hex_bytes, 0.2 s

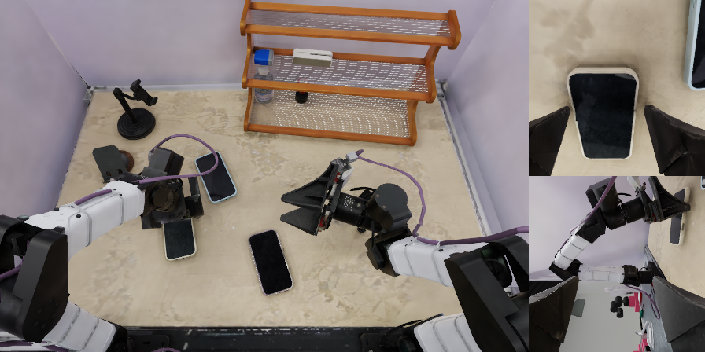R 33 611 261, -94 1 35, 0 100 -2, 92. L -236 781 307, -7 94 33, 97 -1 23, 92. Camera 802, -2 88 48, 100 2 0

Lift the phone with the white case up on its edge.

800800800800800800014801805800800800800004
